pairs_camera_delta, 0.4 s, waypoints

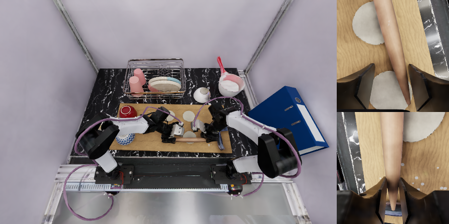R 218 154 841, -41 56 71, 2 -78 63, 20. L 40 147 855, 76 46 46, -25 86 -45, 56. Camera 854, -1 -51 -86

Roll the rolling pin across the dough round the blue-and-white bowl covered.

R: position x=-7 y=+6 z=+7 rotation rx=-0.6 ry=-1.7 rz=+0.5 grip=-11 | L: position x=+0 y=+8 z=-5 rotation rx=-1.0 ry=+1.1 rz=+1.7 grip=-1
